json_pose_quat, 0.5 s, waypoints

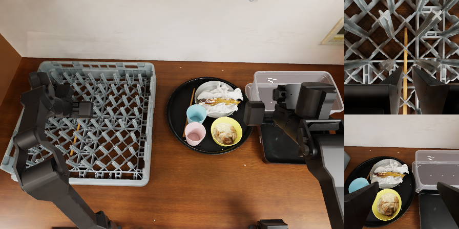R 349 -239 277, 76 1 -65, 0 -100 -1, 86. L 431 423 71, 32 -3 -95, -3 -100 2, 14. Camera 56 40 805, 44 0 -90, 0 -100 -1
{"right": {"position": [0.349, -0.239, 0.277], "rotation": [0.004, -0.908, -0.001, -0.420], "gripper": 0.086}, "left": {"position": [0.431, 0.423, 0.071], "rotation": [0.010, 0.986, -0.015, 0.165], "gripper": 0.014}}

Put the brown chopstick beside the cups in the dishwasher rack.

{"left": {"position": [0.431, 0.423, 0.136], "rotation": [0.011, 0.986, -0.015, 0.164]}}
